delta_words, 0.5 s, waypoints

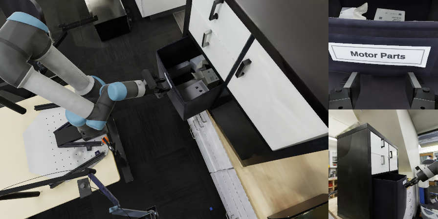R -2 961 473, 72 57 39, 48 0 -88, 45. Camera 1231, -1 94 33, 100 1 0

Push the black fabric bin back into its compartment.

R right 113 up 7 away 61 tipaway 0 close 1
